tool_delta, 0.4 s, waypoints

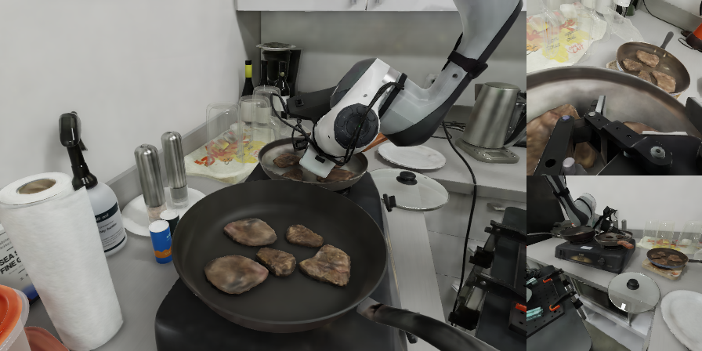R 148 300 750, 1 42 91, 96 -25 11, 88. Camera 481, 0 48 88, 100 -1 0

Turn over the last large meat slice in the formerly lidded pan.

R524509471511488497501
